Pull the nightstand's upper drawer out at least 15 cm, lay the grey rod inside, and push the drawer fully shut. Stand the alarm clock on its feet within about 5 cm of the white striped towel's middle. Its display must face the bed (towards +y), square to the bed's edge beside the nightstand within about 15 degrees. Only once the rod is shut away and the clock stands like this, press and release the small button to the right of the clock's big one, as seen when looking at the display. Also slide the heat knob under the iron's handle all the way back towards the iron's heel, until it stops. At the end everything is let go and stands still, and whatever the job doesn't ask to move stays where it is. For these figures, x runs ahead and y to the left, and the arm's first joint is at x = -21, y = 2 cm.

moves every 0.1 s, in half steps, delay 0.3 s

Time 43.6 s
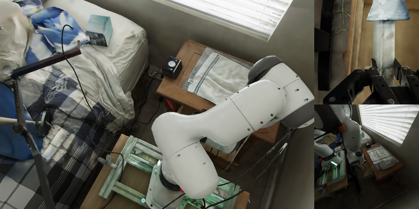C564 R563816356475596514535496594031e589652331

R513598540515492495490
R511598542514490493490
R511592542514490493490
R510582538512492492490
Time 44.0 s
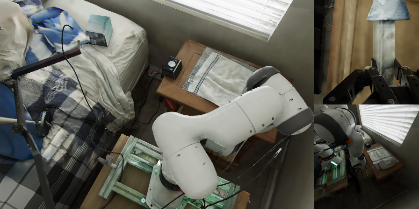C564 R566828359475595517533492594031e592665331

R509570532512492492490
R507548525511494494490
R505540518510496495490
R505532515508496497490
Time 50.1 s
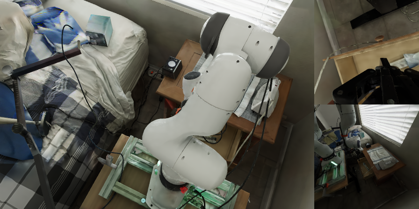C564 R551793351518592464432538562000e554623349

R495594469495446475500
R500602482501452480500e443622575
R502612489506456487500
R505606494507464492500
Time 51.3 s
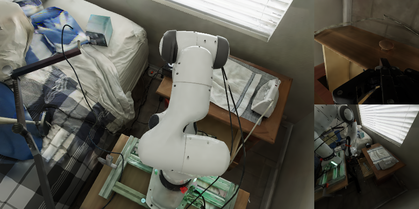C564 R551822343560580493423559525000e530658373

R547520623533484481500
R546520620530484481500
R545520622531484479500
R547518623531482479500
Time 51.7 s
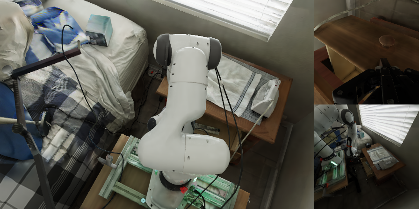C564 R557823356569572507429564530000e526662374

R544518620531482479500e496554505
R542518616527484484500e506548502
R538520605520488489500
R535518594515490492500
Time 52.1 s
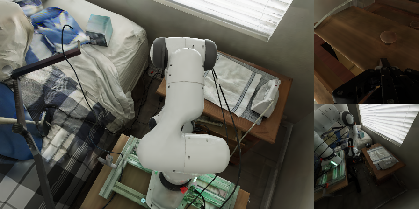C564 R564824369575563519435567536000e524665374

R526518573510490495500
R523516562505490497500
R519516554503492497500
R518518550501492498500
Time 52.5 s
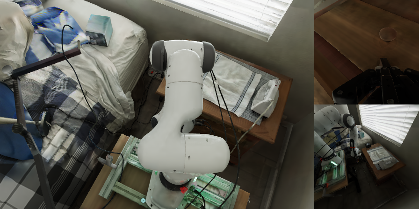C564 R569824381578557527437567540000e523669374

R518516550501492498500
R519516554501492498500
R522516559501492498500
R526516565501492498500
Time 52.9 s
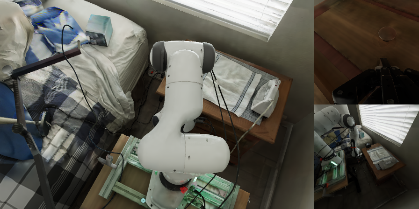C564 R570824384578556528438566541000e523670374

R529516570501492498500
R529514570501492498500
R529512570501492498500
R528512572503492497500
R528510572503492497500
R528510572504492495500
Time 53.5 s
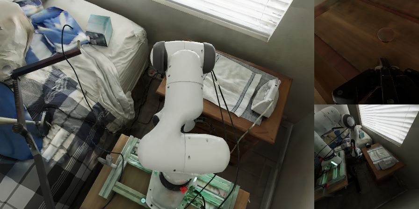C564 R570825384578557528437566541000e524670374

R528510572504492495500
R528508572504492495500
R528508572504492495500
R528508572504492495500
R513504546504492495500
R499498520504492495500
R483494495504492495500
R481492491504492495500
R459468462500502503500
R440444435496514507500
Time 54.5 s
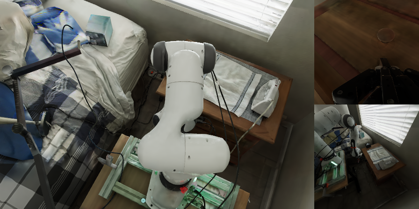C564 R570825384578557528437567540000e524670374

R438402428492528512500
R443368434491536516500
R466344460493542518514
R490334475493548520513
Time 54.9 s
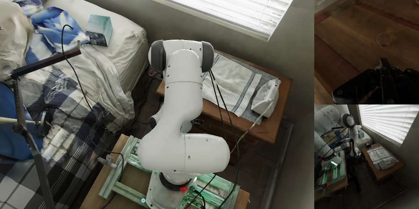C564 R565823378578558525437566542000e522666374

R517330493493550520523
R533332502494550519514
R552348514495550517520
R562366520497550516512
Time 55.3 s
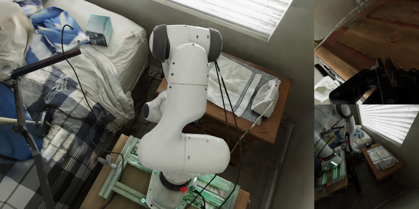C564 R559804372578563508444563554012e524646370

R569400528501544511505
R573428532503540508500
R566454531503534505500
R569474536503532505500
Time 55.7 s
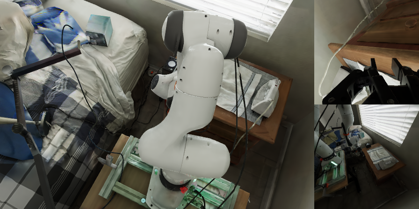C564 R566782376573567487458560568033e533625358

R575484545503530503500
R585488548503530503500
R594488550502532501500
R597492550502532501500
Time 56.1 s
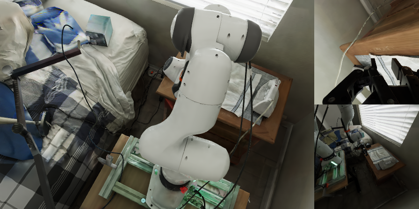C564 R576773380569569476472556578033e538619352

R600494550500534500500
R575502533497524500500
R575504533497524500500
R577504533498526499500
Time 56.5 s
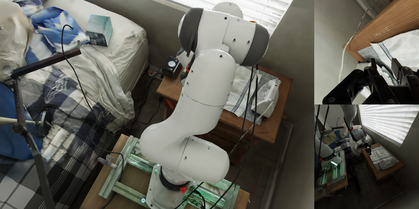C564 R587769387564570468486551585033e542619351

R586500538498530499500
R598500540500534500500
R603504540500538500500
R591508532499534502500
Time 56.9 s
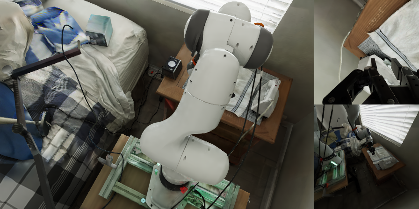C564 R597767393560571462499548588033e546622352

R594514529501536496500
R594516526506538490500
R595520522510542485500
R595524516511544481500
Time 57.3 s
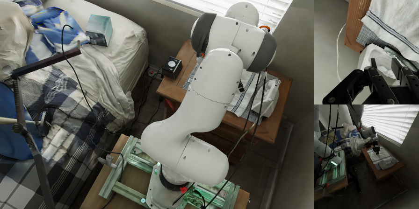C564 R609765399553572455516544588033e551628354

R573524508506534487500e524566524
R565526504506532487500
R559524499506532487500
R555522498505530486500
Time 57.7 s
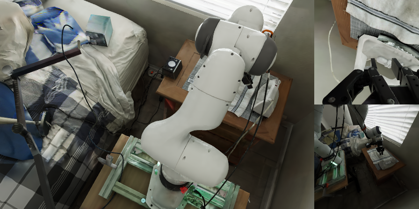C564 R620765403550571451535536587033e554634357

R542518497501522490500
R538518496501520493500
R535516493501518493500
R536516492501518493500
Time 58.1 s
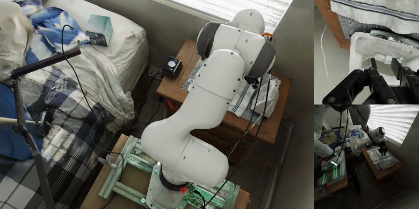C564 R628767404547571448549528583033e556640358

R536514489500518494500
R535516488500518494500
R533516489498518496500
R532516488498516496500
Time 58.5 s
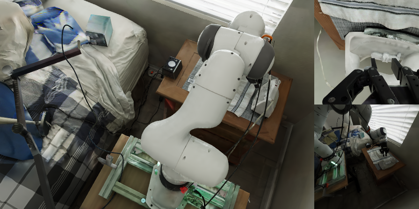C564 R631768405546571447556523580033e557643359

R527516487497512497500
R520516486497508500500
R517514483496506502500
R514514483496506502500
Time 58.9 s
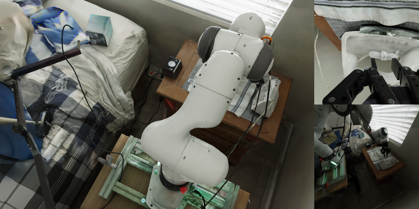C564 R634768406545571446562519577033e558646360

R514512483496506502500
R514512483495506503500
R513512485496504502500
R508510491
